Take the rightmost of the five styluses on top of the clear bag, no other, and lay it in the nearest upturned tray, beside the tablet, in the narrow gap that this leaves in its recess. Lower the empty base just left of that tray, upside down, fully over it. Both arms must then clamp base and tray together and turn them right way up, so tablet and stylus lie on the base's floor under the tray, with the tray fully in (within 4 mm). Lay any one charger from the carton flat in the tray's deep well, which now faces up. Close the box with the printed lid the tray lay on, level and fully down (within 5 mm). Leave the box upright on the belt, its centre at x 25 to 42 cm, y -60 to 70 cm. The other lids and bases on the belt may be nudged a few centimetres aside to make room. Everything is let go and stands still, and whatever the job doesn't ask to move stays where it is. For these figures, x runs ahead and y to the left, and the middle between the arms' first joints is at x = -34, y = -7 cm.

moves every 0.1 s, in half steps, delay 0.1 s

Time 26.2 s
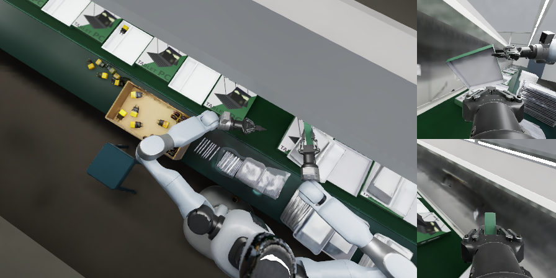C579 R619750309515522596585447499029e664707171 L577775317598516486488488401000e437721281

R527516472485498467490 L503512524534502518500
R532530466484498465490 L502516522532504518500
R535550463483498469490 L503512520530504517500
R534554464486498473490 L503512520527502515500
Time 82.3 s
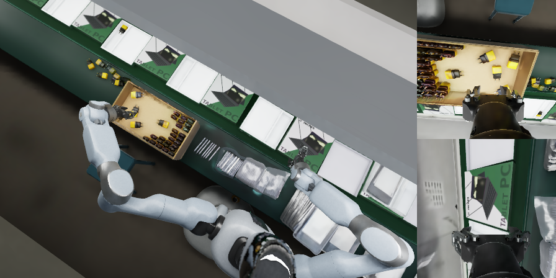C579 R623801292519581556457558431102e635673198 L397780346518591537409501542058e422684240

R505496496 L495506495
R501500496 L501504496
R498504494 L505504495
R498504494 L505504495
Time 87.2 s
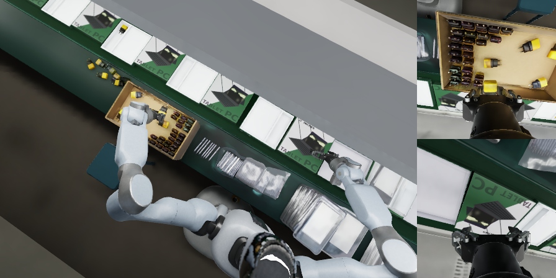C579 R661807294503585552402493517102e656691182 L445775340517593534408503539038e444660237

R523502502501514512500 L575504492499504502490
R523504500501514512500 L576504491
R523504500501514510500 L577502493498504501490
R521504500501514510500e501504502 L575502494e549478513
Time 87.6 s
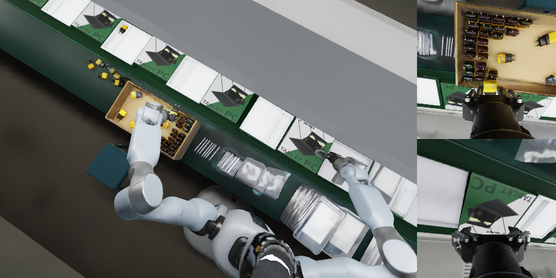C579 R665807294501585553405484527102e657692182 L461776339517593533409503541038e452655238

R521504500501514510500e501504502 L575502494498504501490e558474515
R523504500501514510500 L573502492
R523504502501514510500 L573502492
R523506500501516510500 L575502492499502502490
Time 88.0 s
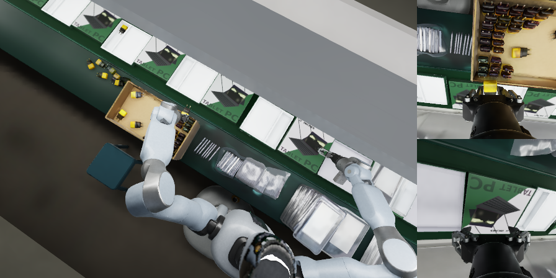C579 R668808294500585553409478535102e658693181 L473776338517593532409502542038e460652240

R521504500501516510500 L575502492499504502490e553484512
R523504500501514510500 L575504494e558484513
R525504499501514512500 L573508494499504502490
R523506500501514512500 L573510492
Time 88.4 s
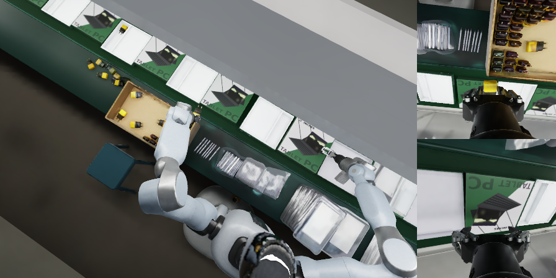C579 R671808295498584554415471543102e659695181 L488776337517594531410502544038e469650242

R521506500501514510500e501504504 L570516491
R521504500501514510500e499502504 L568522490498502501490
R523504500501514510500 L568526490
R515502500502508506500 L569526493501504502490
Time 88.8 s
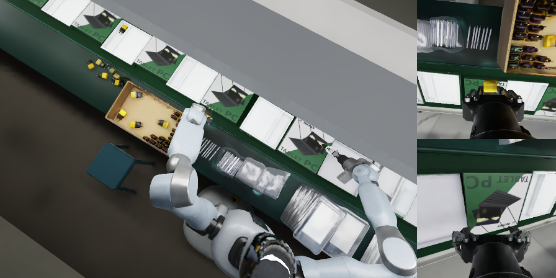C579 R675809295497583555422463551102e659697181 L502780335517594530410502544038e476649245

R507504496 L568528491
R501502498 L568530490
L566532490498502501490
L568532490e513514532
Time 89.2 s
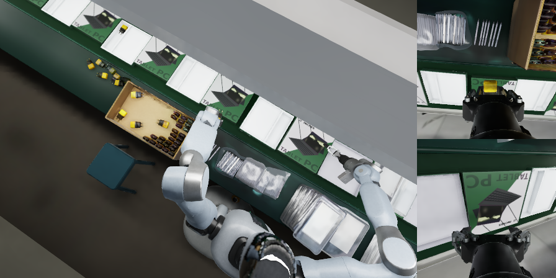C579 R676809295497583555423463552102e659697181 L518787333516594529411501546038e483650251

L566530492e507516533
Re494492508 L570528491500504500490
Re492490510 L568530491
L569528493
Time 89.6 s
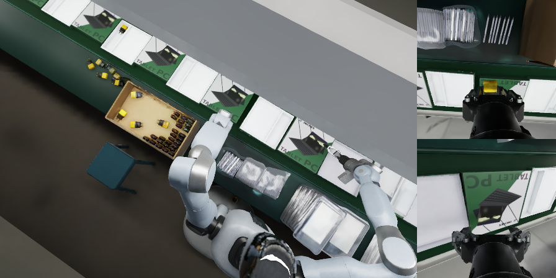C579 R676810294497583555423463552102e659697181 L530792331517594528412501547038e487653257

L567528494e513522538
L569528493498502501490e505526542
L566526492
L543516498
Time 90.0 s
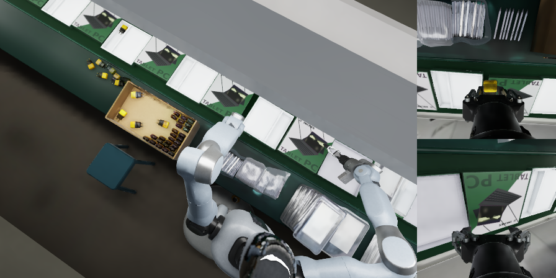C579 R676809294497583555423463552102e659696182 L544798329517595527412502548038e492657263

L533512499e501514520
L532512502e496518524
L535512499
L527510501500502500490
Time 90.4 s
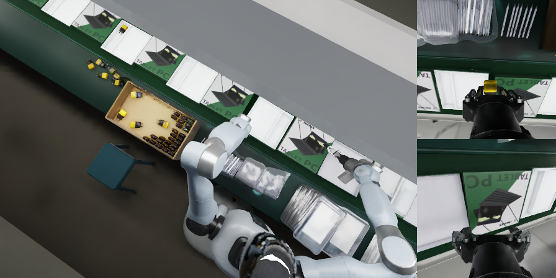C579 R676809294497583555423463552102e658696182 L549801329517595527412502548038e494659267

Re494492508 L521506500
Re492490508 L519504501e492512515
L515504500e486514516
L516506500
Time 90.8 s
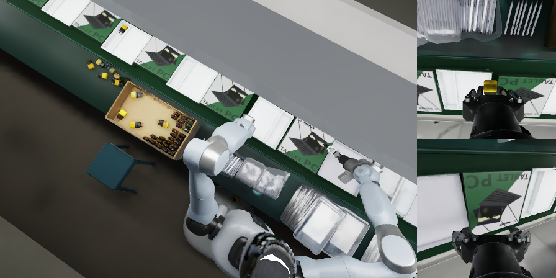C579 R676809295497583555423463552102e658695183 L552802329516595527412501548038e495661269

L516504500
L515504502
L509500504e494506508
L503500503e490506507
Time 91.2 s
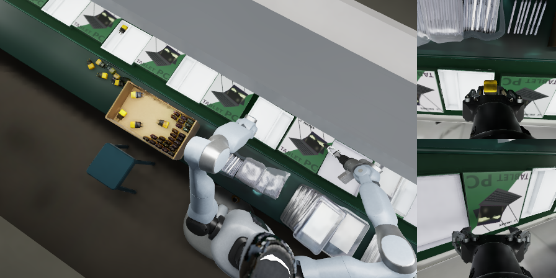C579 R676809294497583555423463552102e658695183 L555803328516595527413501548038e495663271

hold
hold
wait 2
L529510498
L556520493500502500490
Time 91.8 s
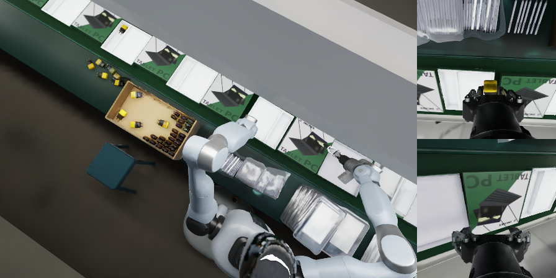C579 R676809294497583555423463552102e658695183 L556804329516595527412501548038e496664272

L564524491
L561522496e525532530
L565524494500502500490e522540535
L566524492
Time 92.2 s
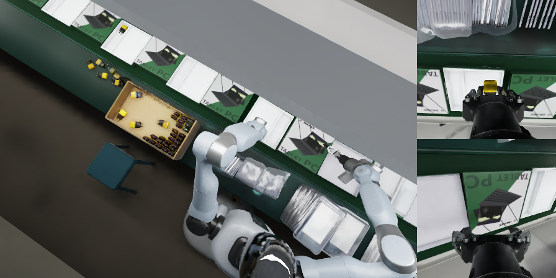C579 R676809294497583555423463552102e658695183 L569809327516595526413501550038e503669277

L563524495
L567524494500502500490e532540526
L562522493e521544531
Re494492508 L564524493
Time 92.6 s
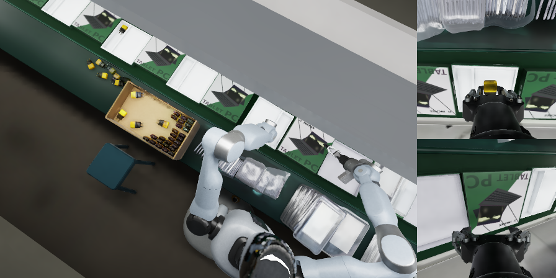C579 R676809294497583555423463552102e657695183 L582814325517595526414501551038e510677281

Re492492508 L567526494500502500490
L564522493e531548523
L561524496e521556530
L564528493498500501490
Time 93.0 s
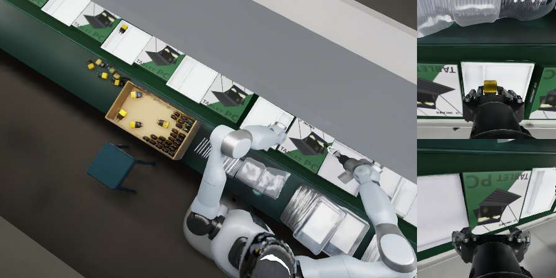C579 R676809295497583555423463552102e657694184 L596820323516595526414501551038e518686286

L558524492
L553528496500502500490e524554518
L545540498e516568527
L531552493
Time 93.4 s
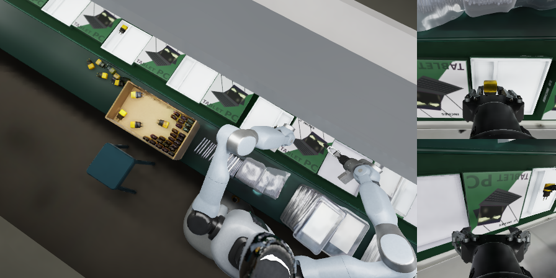C579 R676809294497583555423463552102e657694184 L605825322516595526415500552038e522695289

L518550497
L506544500e497548518
L502540499e487550522
L500536500
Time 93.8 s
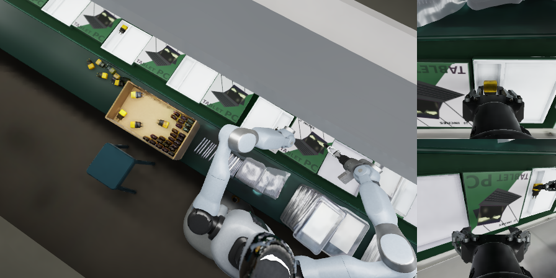C579 R676809294497583555423463552102e656693185 L606835322516595525415500553038e524705292

Re494492508 L502532499
Re494492508 L502518501499500498514
L502508499500502500507e493514506
Le493510506
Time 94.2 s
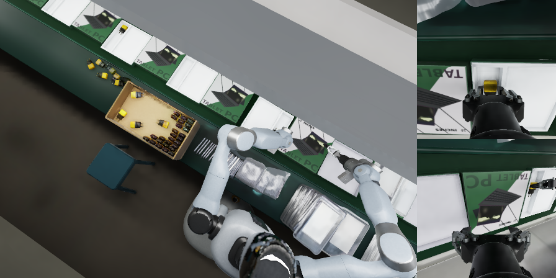C579 R676809295497583555423463552102e656693185 L607838322517595525415501553045e523709293

hold
hold
hold
hold
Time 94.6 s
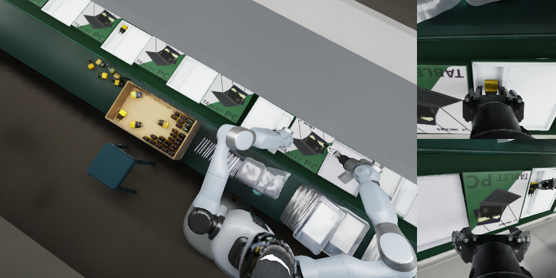C579 R676809294497583555423463552102e656693185 L607838322517595525415501553045e523710294

hold
L500480500
L500458500
R500518500 L521448500498500492540
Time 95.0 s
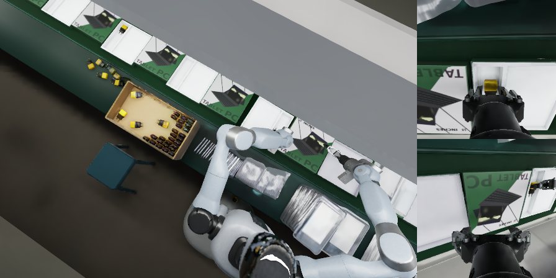C579 R676809294497583555423463552102e656693186 L606835322516595525415500553044e522710294

R500538500 L541452497496500485540e472502510
R497550497 L558464492492498479540e475518513
R497548497 L570472491491498475531
R499532498 L552482494495500483519
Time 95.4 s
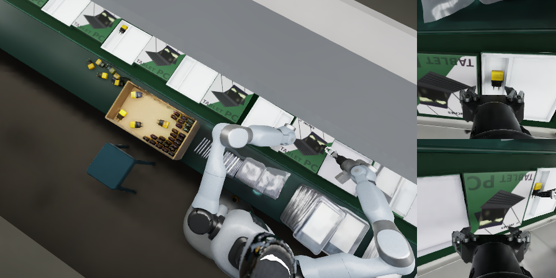C579 R676817295497583556423463552102e657696188 L617828321528594521416514552094e518709295

R499530498 L552482500497500482510
R500530500 L562482497494500479500
R498532499 L561482496494498479500e494532508
R498520499 L535488501497498488500e492526508
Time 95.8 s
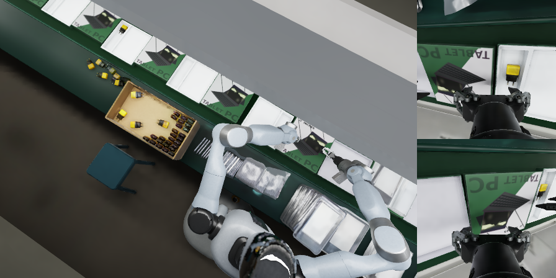C579 R675823294497583555423463552102e657699189 L627824321540590519418526551103e518712296

R500506500 L528492496495500491500
L531488498497500488500
L532488497497500488500
L527492499497500490500
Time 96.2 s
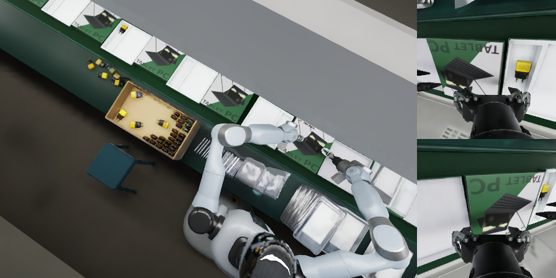C579 R675823294497583555423463552102e657700190 L632823321545588516420532550103e517716297

L523492500498500492500
L522492496498500494500
L522492496500500494500e497518503
L523492494498500492500e495522504
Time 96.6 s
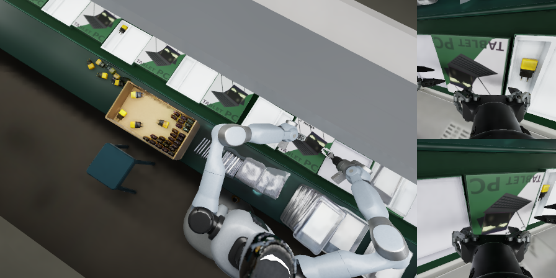C579 R675823294497583555423463552102e657700190 L636822321549586516421536550103e517718297

L517494495496498493500
L513494501
L510494499
L506496498
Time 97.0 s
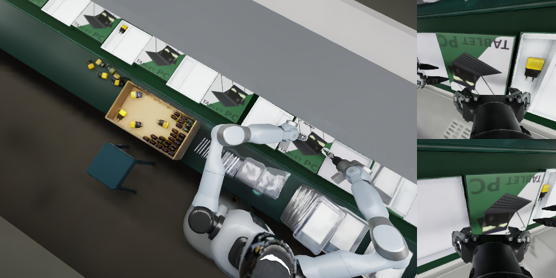C579 R675823294497583555423463552102e657700190 L637822321551585515421538549103e517720298

L507496494
L507496494
L505496496
L503498497
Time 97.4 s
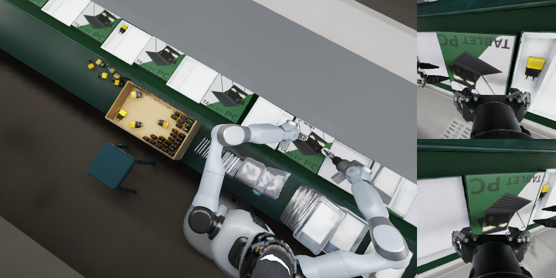C579 R675823294497583555423463552102e657700190 L638821321551584515422539549103e517720297

hold
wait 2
R500516500 L499522498
R502534499 L499546496
R501540498 L495552497
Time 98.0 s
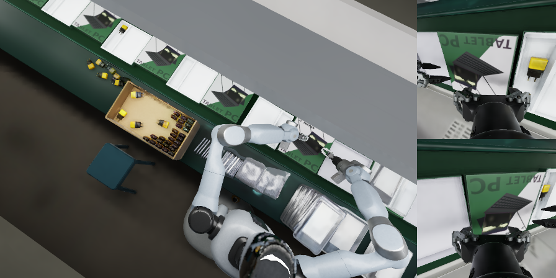C579 R675826294497583555423463552102e658702191 L639825320552584515422540549103e517721297

R500534500 L496540501
R495518505 L499520504
R493508506 L499514504
R492504508 L499518502e498522501
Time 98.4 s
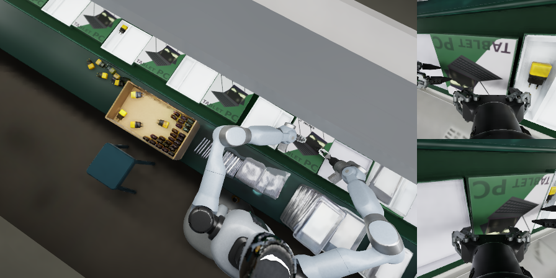C579 R675831294497583555423463552102e658705193 L639829319552584515422540549105e519725297

R493510506 L499520502e498526501
R495512504 L496522499
R495512504 L496524499
R491510507 L500524494
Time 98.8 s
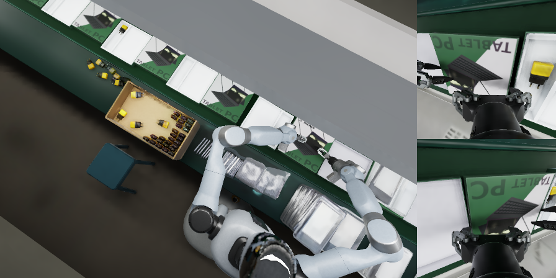C579 R675832295498583555423463552103e657706194 L640830320552584515422539549106e519727297

R486508508 L506522490
R480506510 L509522487
R475506513 L514520482
R500500500500500500500 L500500500500500500500
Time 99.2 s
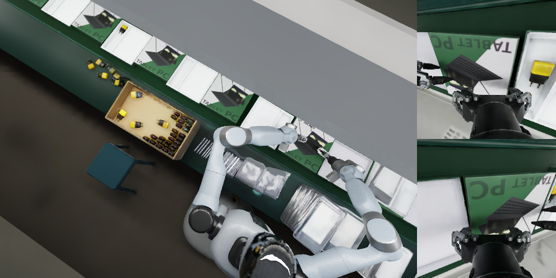C579 R675833296499584555423465553103e657706194 L640830321551584517421538549106e519727297

R500500500 L500500500
R498500501 L495496495
R496500499 L492498494
R496500499 L494500493
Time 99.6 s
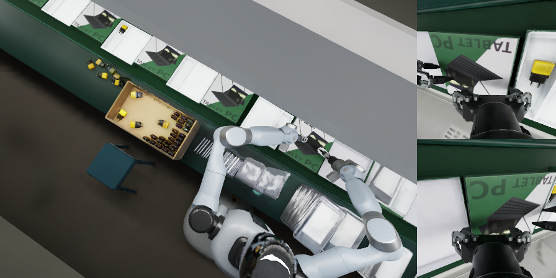C579 R675832296499583555423464553103e657706194 L640829320551584516422539549105e519727297

R496500499
R496500499
hold
L497504503
L495508505499502502500
L495512505
L497518505
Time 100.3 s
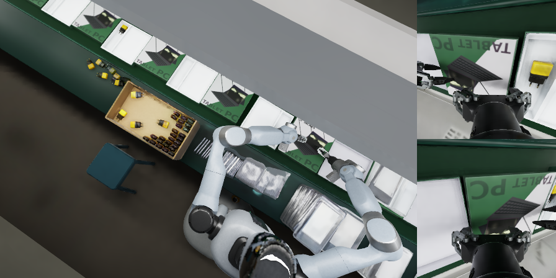C579 R675832296499583555423464553103e657706194 L640829320551585515422539549105e519726297

L500500500
L500500500
hold
hold
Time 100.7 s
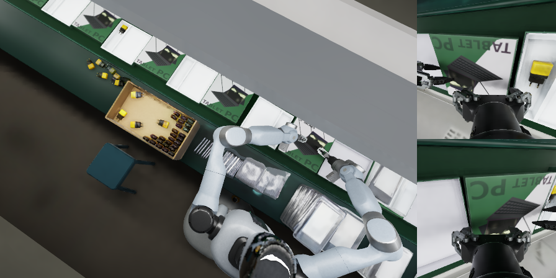C579 R675832296499583555423464553103e657706194 L640829320551585515422538549105e519726297

hold
L497498505
L496494507499500498500
L496494507
L494498508
L496502507
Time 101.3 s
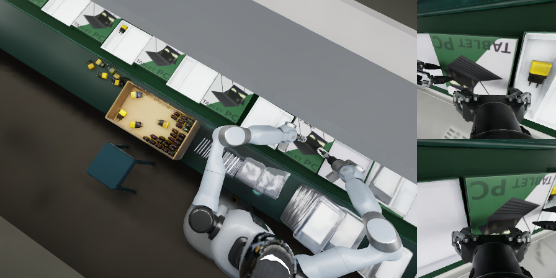C579 R674832296498583555423464553103e657706194 L639829320552584515422539549105e518727298

L496508507
L497512505e494520502
L497514505e494522502
L497516503
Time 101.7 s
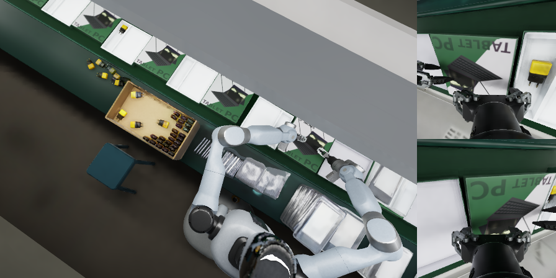C579 R674832296498583555423464553103e657706194 L639829320552584515422539549106e518728298

L500500500
hold
hold
hold
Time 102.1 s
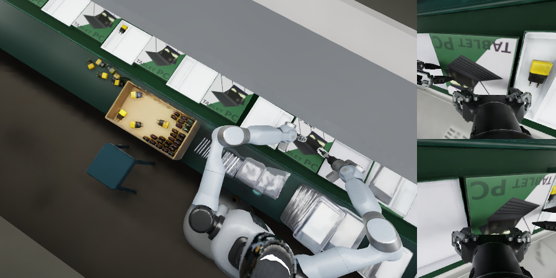C579 R674832296498583555423464553103e657706194 L639829320552584515422539549106e517728298

hold
L497494503
L495484505500502500500
L494488508
L495494512
L496500507
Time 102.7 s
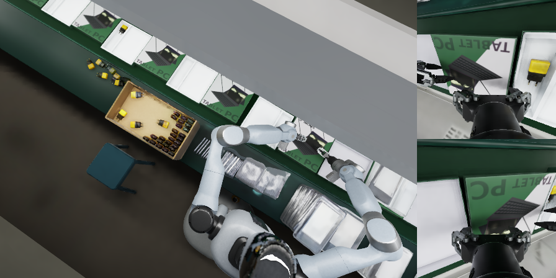C579 R674832296498583555423464553103e657706194 L639828321552584514423539550104e517727298

L498500507
L498498507
L497500505
L497500505
L497500505
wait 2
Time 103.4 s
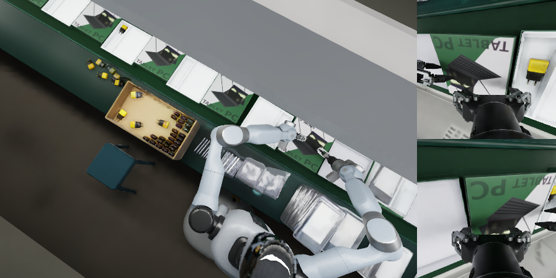C579 R674832296498583555423464553103e657706194 L638828321552584514423539550104e516728298

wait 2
L500506500
L501512502
L500514500
L501514498
L503514495
L505514496
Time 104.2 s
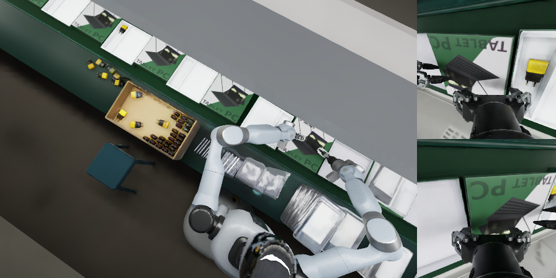C579 R674832296498583555423464553103e657706194 L638830322552584514423539550104e517729298

L505512496
L507510494
L507512494
L505508495
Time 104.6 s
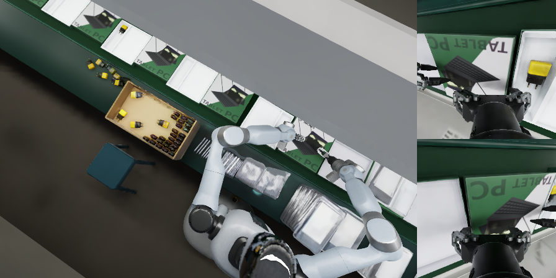C579 R674832296498583555423464553103e657706194 L639832321552584514423539550104e517730298

L503504497e500512500
Le498510501
hold
hold
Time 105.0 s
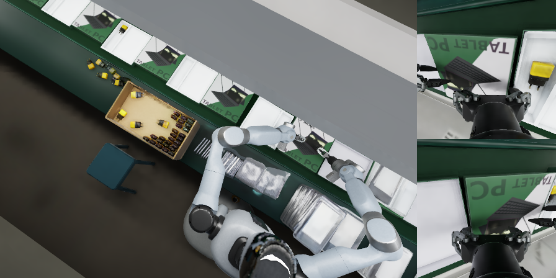C579 R674833296498583555423464553103e657706194 L639833321552584514423539550104e518731298

hold
R498504501
R496508501501498502500
R493506504 L505502496
R488502508 L510502491
R484502511 L515500487
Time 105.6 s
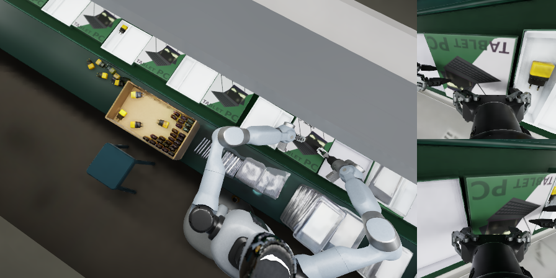C579 R674833296498584555423464552103e657707195 L639833321551584515422539550104e518732297

R478500512 L520500484
R478486512 L519486484
R478474510 L516472483
R478454512 L514452484
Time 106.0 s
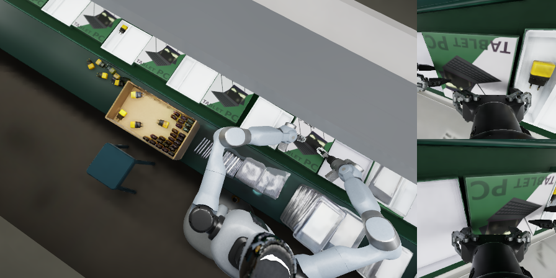C579 R674832296499584554423465553103e657705195 L639833322550585516421537549105e519731297

R480444512 L516438483
R469444517 L505438488
R456448522 L492442494499502496500
R435462535504498505500 L471456506501502498500
